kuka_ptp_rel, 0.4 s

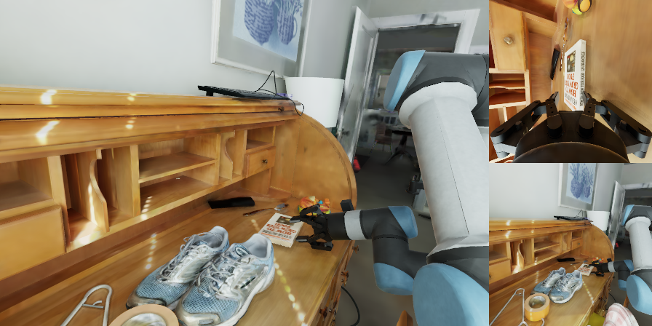R joints -249 -39 136 -226 -34 39, 478 -299 46, 90 -3 -43, -43 -8 -90, 52. Camera 259 383 430, 51 -82 -26, -83 -55 7

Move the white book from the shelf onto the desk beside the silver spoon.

PTP_REL {A1 -2.16, A2 -1.15, A3 2.23, A4 1.83, A5 1.24, A6 -3.29}
GRIP(56.7)
